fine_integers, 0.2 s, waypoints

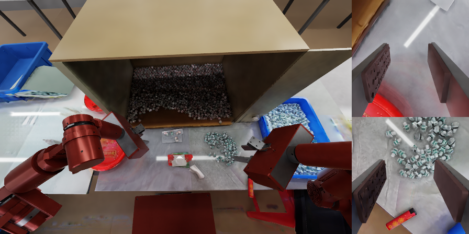R 448 -274 143, 21 18 -96, 67 -74 0, 46. L 540 93 71, 18 -17 -97, -78 -62 -4, 37. Base. Camera 374 -52 589, 45 0 -89, -4 -100 -2
44810,-27356,14300,-28183,-10819,-3951,4562,53981,9344,7083,27441,-13308,3685,3666,0,0,0

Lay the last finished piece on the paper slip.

44808,-27351,14299,-28179,-10829,-3950,4614,53088,14465,7548,26920,-15072,3050,3716,0,0,-2
